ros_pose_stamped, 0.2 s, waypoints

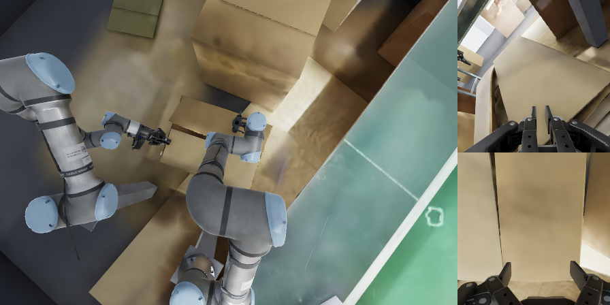R 646 -180 -178, 1 -2 -100, 98 18 0, 87. L 395 192 -240, 15 -82 -55, -71 30 -64, 17. Camera 430 -175 952, 7 4 -100, 50 -86 0
right_pose: {position: {x: 0.6459, y: -0.1802, z: -0.1780}, orientation: {x: 0.639, y: 0.769, z: -0.006, w: 0.009}}
right_gripper: {position: 0.0872}
left_pose: {position: {x: 0.3949, y: 0.1916, z: -0.2395}, orientation: {x: 0.374, y: -0.796, z: 0.459, w: 0.121}}
left_gripper: {position: 0.0167}

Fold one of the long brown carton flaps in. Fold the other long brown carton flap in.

right_gripper: {position: 0.0875}
left_pose: {position: {x: 0.3937, y: 0.2015, z: -0.2165}, orientation: {x: 0.374, y: -0.797, z: 0.459, w: 0.121}}
left_gripper: {position: 0.0440}
